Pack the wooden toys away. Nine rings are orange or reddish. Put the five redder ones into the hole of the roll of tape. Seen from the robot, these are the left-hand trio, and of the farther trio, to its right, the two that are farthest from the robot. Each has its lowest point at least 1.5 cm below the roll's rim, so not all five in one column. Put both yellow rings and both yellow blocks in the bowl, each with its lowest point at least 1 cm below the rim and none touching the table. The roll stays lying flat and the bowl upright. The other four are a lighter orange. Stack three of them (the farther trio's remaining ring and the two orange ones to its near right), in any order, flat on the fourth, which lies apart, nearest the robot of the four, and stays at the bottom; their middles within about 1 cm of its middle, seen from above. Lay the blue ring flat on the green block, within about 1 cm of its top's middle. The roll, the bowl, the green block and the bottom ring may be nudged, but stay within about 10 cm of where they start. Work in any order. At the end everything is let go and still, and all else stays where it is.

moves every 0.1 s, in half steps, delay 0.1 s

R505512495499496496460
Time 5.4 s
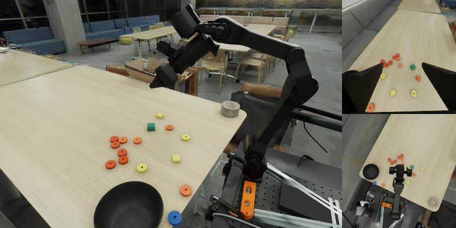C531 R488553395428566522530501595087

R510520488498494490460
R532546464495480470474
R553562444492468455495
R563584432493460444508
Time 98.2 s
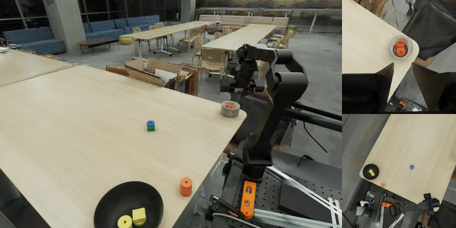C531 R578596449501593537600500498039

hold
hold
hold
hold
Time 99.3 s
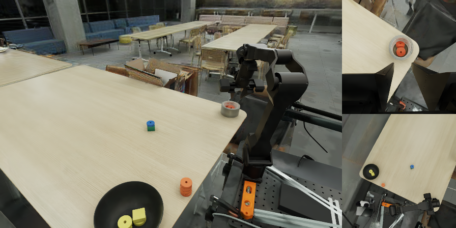C531 R578596449501593537600500498039

done
